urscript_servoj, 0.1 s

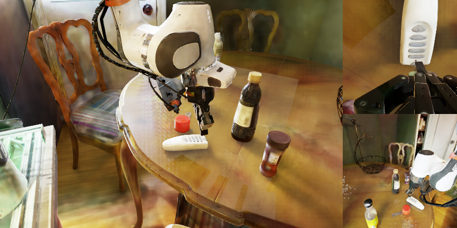R joints 5 22 -2 -140 -17 172 31, 514 43 49, 16 -3 -99, 20 98 0, 0. Camera 224 -419 456, 32 78 -55, 93 -37 1
servoj([0.0873, 0.3858, -0.0343, -2.4510, -0.3013, 3.0104, 0.5341])
rq_move(255)

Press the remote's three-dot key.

servoj([0.0866, 0.3733, -0.0337, -2.4613, -0.2988, 3.0086, 0.5261])
rq_move(254)
